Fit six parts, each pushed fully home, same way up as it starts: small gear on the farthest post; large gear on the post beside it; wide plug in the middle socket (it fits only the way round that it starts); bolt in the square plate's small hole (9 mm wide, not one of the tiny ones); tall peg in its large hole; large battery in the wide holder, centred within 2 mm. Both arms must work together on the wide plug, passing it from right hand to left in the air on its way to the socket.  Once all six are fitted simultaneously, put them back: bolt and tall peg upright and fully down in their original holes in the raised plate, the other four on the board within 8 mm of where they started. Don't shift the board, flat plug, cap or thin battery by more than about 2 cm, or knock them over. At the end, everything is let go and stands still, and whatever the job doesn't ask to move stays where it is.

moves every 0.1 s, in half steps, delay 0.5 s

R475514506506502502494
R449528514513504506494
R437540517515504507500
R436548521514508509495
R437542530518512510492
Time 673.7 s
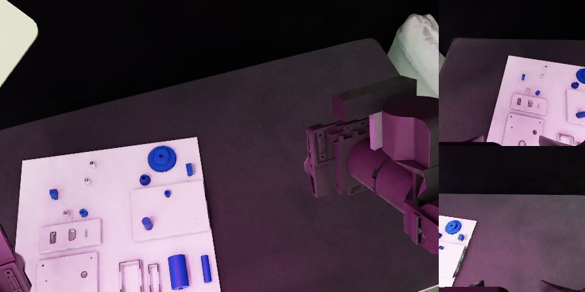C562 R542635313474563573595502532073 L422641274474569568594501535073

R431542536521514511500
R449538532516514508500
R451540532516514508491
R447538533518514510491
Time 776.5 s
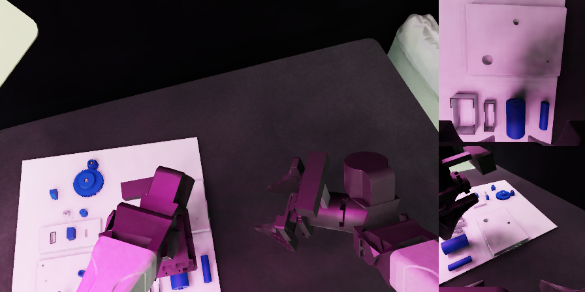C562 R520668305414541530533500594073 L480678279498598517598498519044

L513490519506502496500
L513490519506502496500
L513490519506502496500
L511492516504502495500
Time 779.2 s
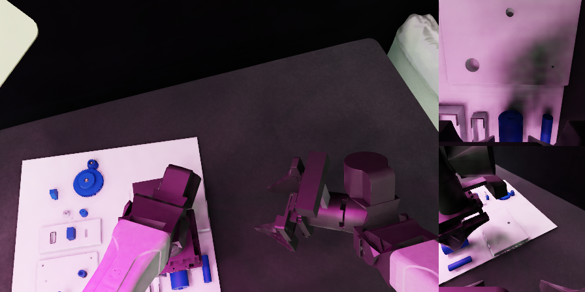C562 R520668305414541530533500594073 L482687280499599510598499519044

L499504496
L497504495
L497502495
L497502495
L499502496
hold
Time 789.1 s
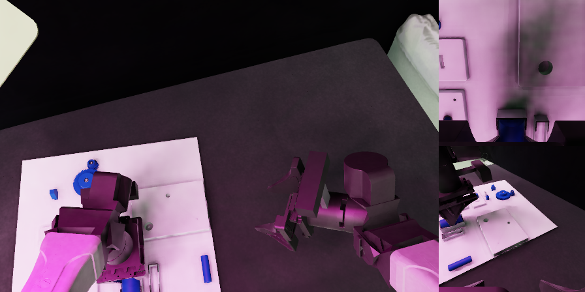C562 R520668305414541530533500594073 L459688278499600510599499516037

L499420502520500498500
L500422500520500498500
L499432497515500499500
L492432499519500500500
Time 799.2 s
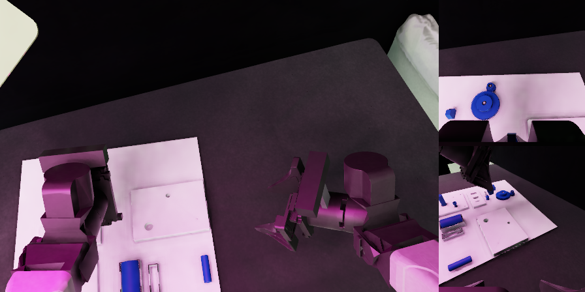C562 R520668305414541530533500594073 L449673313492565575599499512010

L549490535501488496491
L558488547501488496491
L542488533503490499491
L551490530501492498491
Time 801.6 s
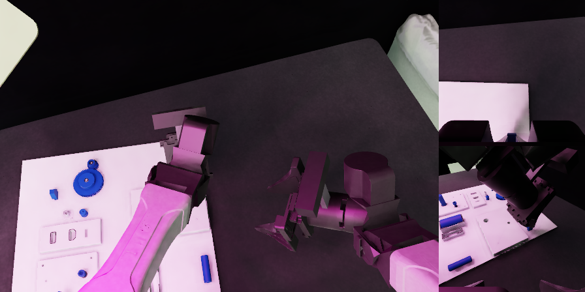C562 R520668305414541530533500594073 L484686333488575565598500519010

L499500508
L499500508
L499500508
L499500508
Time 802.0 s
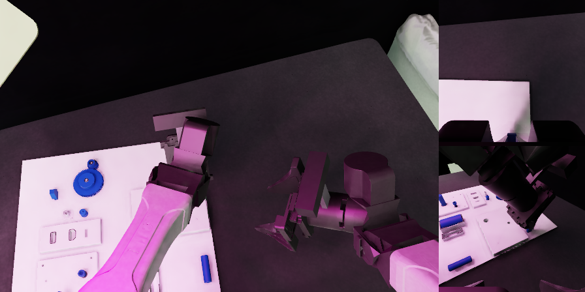C562 R520668305414541530533500594073 L484688333488575565598500519010

L500500506
L501500504
hold
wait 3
L500500500500500500517
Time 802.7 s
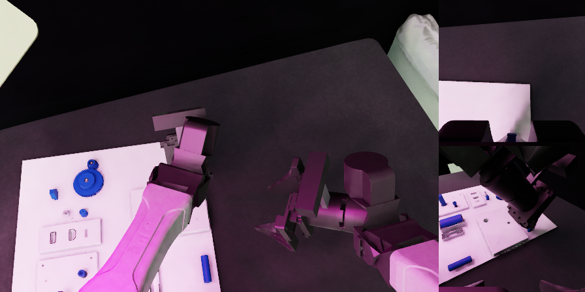C562 R520668305414541530533500594073 L484688334487574566598500520010

L500500500500500500517
L500498500500500500516
hold
L499480502504500499500
L501458504507500498500
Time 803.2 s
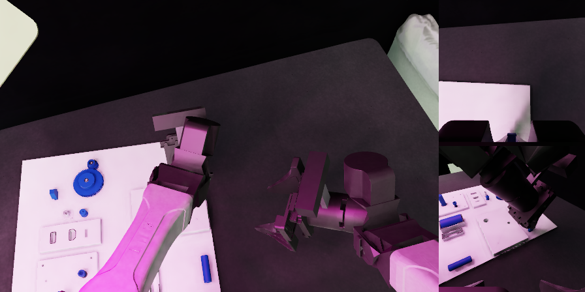C562 R520668305414541530533500594073 L484688334486574566598500521010

L502442507511500497500
L502424507514500496500
L501416509516500495500
L501408509517500493500
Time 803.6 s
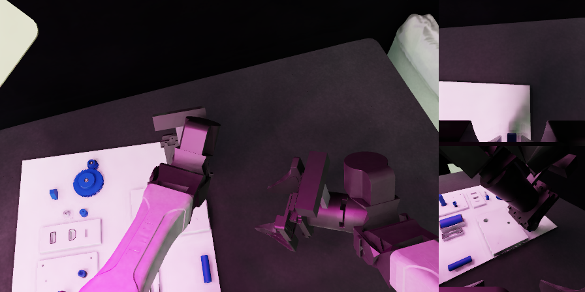C562 R520668305414541530533500594073 L484688334486574566598500521026

L472416503516500495500
L442430495513502498500
L437446492511504499500
L420454494508504501508
L415454497508506501508
L414452492510508501505
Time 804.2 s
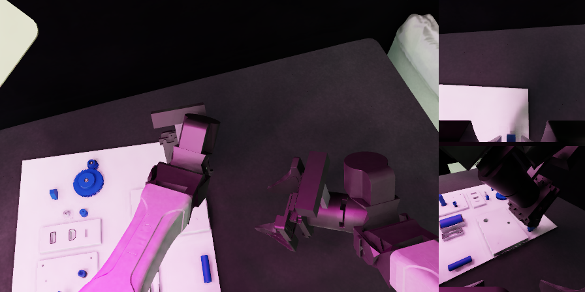C562 R520668305414541530533500594073 L484684335487572568598498521026

L414448492511510499500
L414446492513512500500
L415446495513512500500
L415450495512512502508
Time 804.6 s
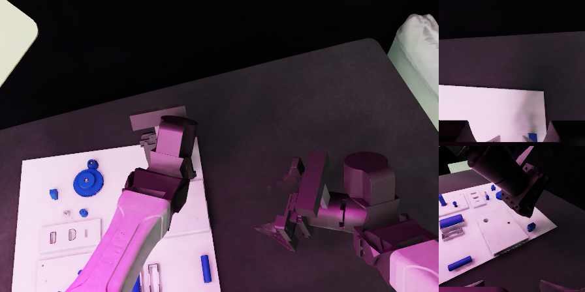C562 R520668305414541530533500594073 L475682332486571569598499522032

L418452494512512502508
L418454492512512502505
L421456490509512503500
L429456493509512503500
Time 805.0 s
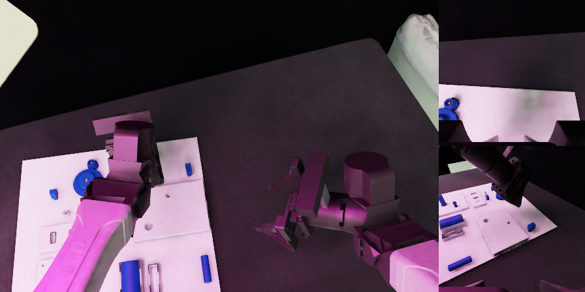C562 R520668305414541530533500594073 L460682330486571568598499521034

L441456495509512503500
L454458493510512501500
L466458495510512501500
L479466495508510501500
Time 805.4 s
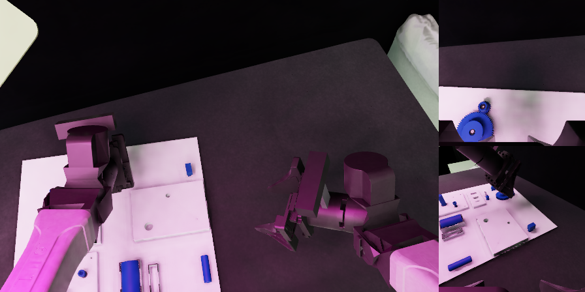C562 R520668305414541530533500594073 L445681328486571569598500520042

L488472498506510502500
L494476498506508502500
L494480498504506501500
L492486497
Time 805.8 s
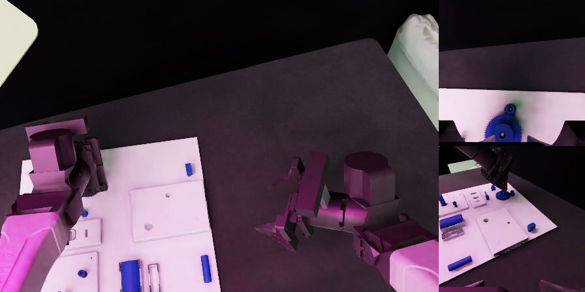C562 R520668305414541530533500594073 L435681326486571569598500519042

L491492495502504501500
L491496495
L491494495
L492492497
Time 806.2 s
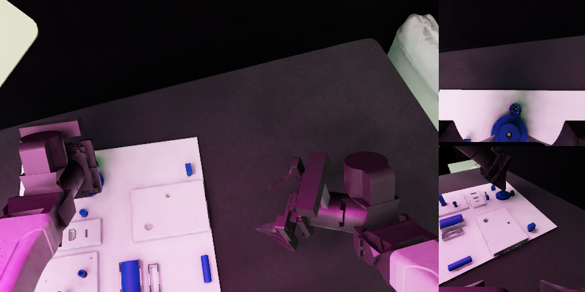C562 R520668305414541530533500594073 L433681326488571570599501517042

L492492497
L494492498
L492492497
L493492496
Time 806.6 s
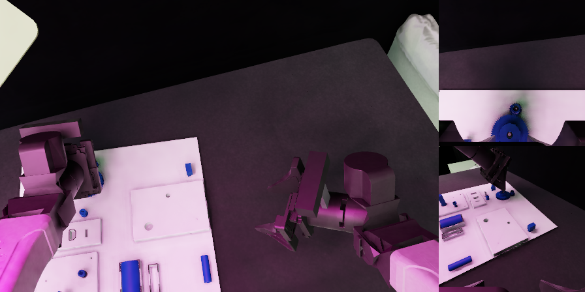C562 R520668305414541530533500594073 L433682326488571570599501516042

L495492496
L497490497
L502488501
L502488501
L502488501
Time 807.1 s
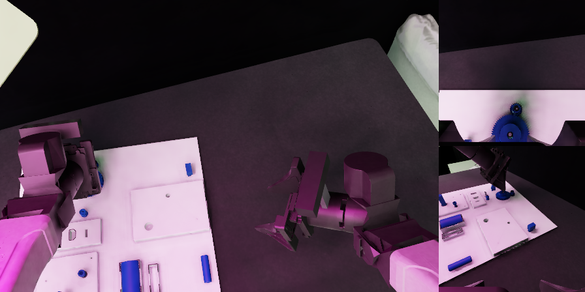C562 R520668305414541530533500594073 L432682326488570570599501516042

L501488503
L499486502
L499488502
L501490503
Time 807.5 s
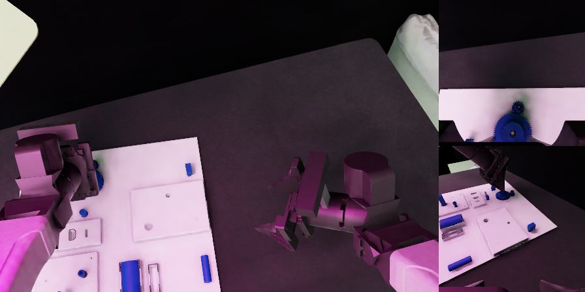C562 R520668305414541530533500594073 L431683325489571570599501515042

hold
hold
hold
hold
L501512504498500499500
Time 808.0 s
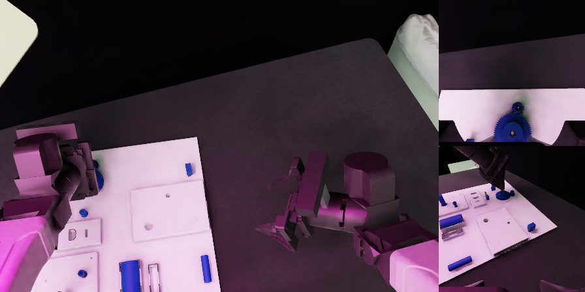C562 R520668305414541530533500594073 L432681325489570570599501515042

L500522506
L500520506
L499528508
L501534509
L501540509
L501548509494500498500
L500554506492500497500
L502556507492500497500
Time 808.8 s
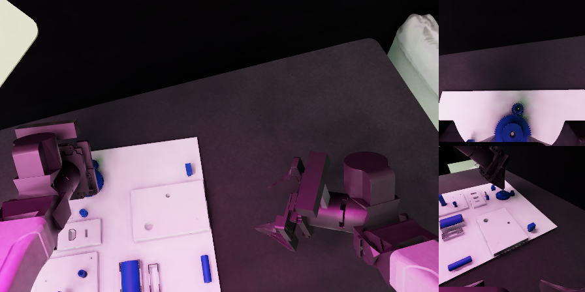C562 R520668305414541530533500594073 L431681326489570571599501515042

L502546507494500498500
L502536507
L502528507
L502528507
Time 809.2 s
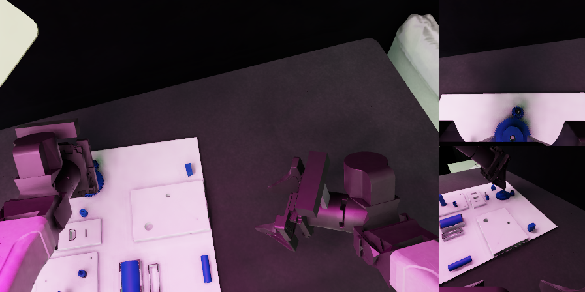C562 R520668305414541530533500594073 L431681327489568572599501515042

L503528505
L503528505
L501526503
L501514503
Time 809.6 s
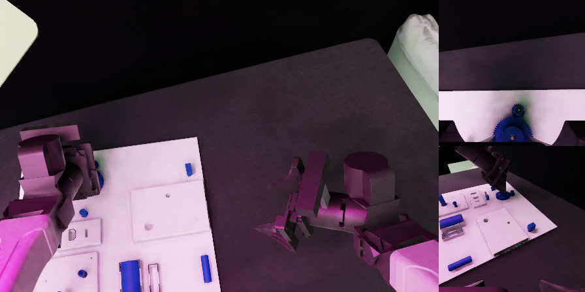C562 R520668305414541530533500594073 L431685327489570571599501515042

L501500504
L501496504
L501498504
hold
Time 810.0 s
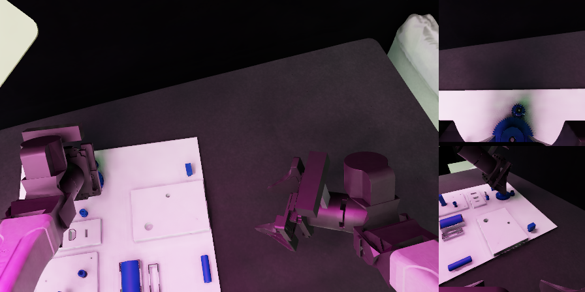C562 R520668305414541530533500594073 L431687327489571570599501515042

hold
hold
hold
L501500498500500500460
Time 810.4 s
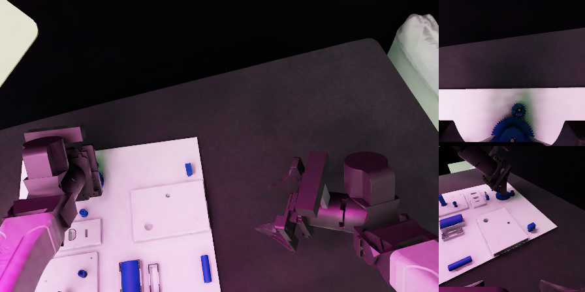C562 R520668305414541530533500594073 L431688327489571570599501515042

L499500497500500500460
L499500497500500500470
L499500497500500500471
L501500498500500500471
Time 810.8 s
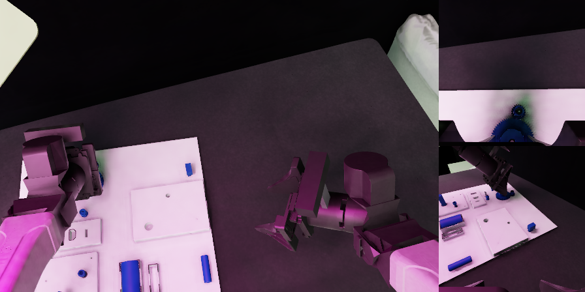C562 R520668305414541530533500594073 L431688328489571570599501515042

hold
L502488501502500501490
L501476504504500501490
L500458506508500501490
L497440508512500502490
L497428508516500503490
L497414509518500502490
L497414509518500502490
L499420508516500501490
L528424518516506501490
L552426526516510503490
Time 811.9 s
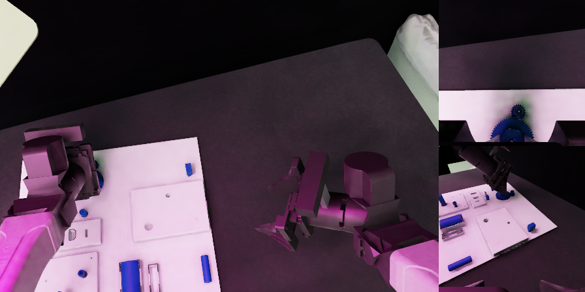C562 R520668305414541530533500594073 L431688328489571570599500515030

L547434524514510503490
L564440528512512502490
L569450527508512501490
L576458530506514500490
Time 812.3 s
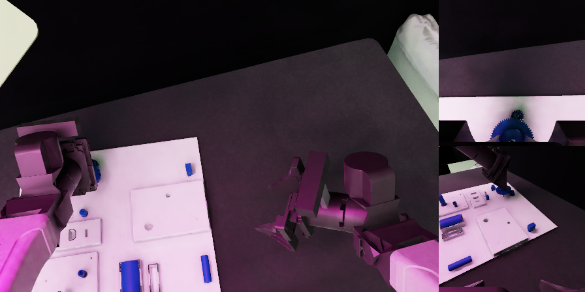C562 R520668305414541530533500594073 L431682329489568573599500514030

L560472522504512501490
L563492519497512501490
L566512516493512502490
L576518519491514501490
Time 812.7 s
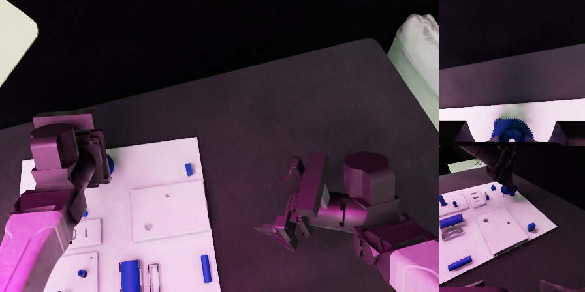C562 R520668305414541530533500594073 L439677332493565576600500509030

L559514511491510501490
L562518510491512501490
L562526510489512501490
L559530511489512501490
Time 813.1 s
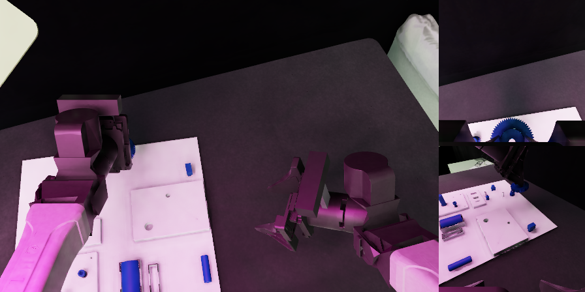C562 R520668305414541530533500594073 L451670337500559580600500501030

L537548502485508501490
L522556491482504503490
L506556487484502503490
L501544490487500502490
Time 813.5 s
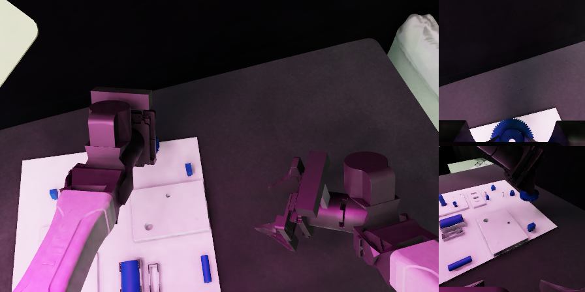C562 R520668305414541530533500594073 L463672342506561579600500492030

L499534491489500503490
L498526493491500503490
L497522495493500502490
L497522495493500502490
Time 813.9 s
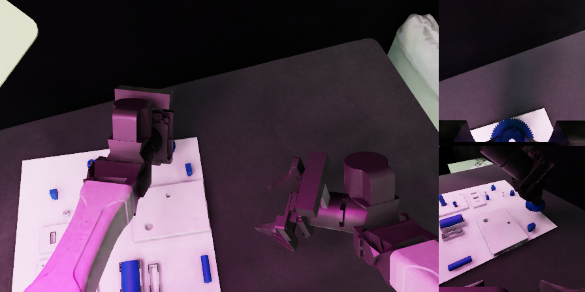C562 R520668305414541530533500594073 L470678343510565576599500488030

L497522495493500502490
L497524495493500502490
L497524495493500502490
L497516495493500502490
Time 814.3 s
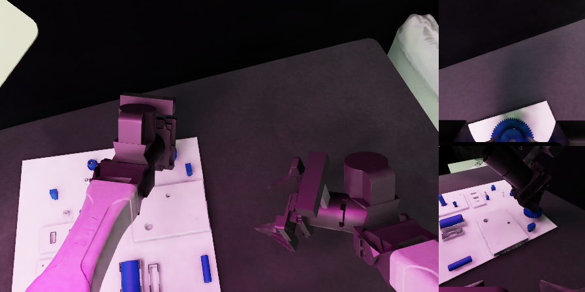C562 R520668305414541530533500594073 L470684342509568573599500488030

L499508496
L499504497
L497504497
L497506495
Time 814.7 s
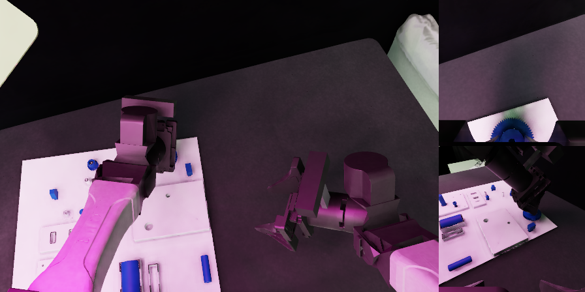C562 R520668305414541530533500594073 L470687342509569571599500488030

L497508495
L499506496
L497504497
L499502497
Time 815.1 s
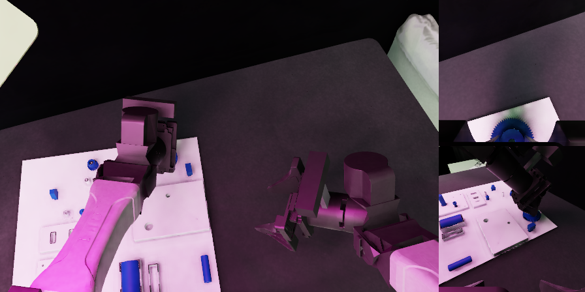C562 R520668305414541530533500594073 L470688342509570571599500488030

hold
hold
hold
hold
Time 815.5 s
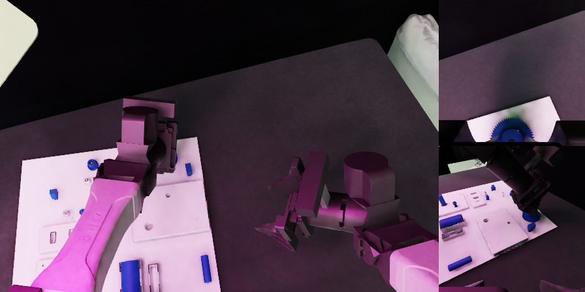C562 R520668305414541530533500594073 L470688342509571570599500488030

L500502500500500500515
L500500500500500500515
L500500500500500500515
hold
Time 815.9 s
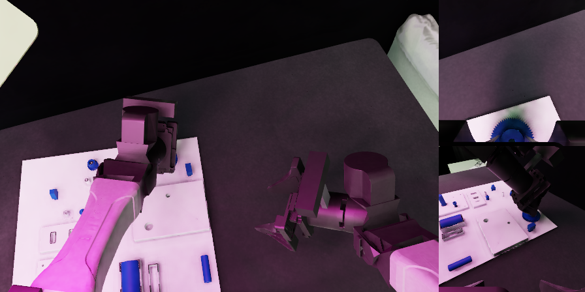C562 R520668305414541530533500594073 L470688342509571570599500488030

L501478504504500499500
L502458507509500499500
L501440509513500498500
L501422511516500497500
L501414511518500497500
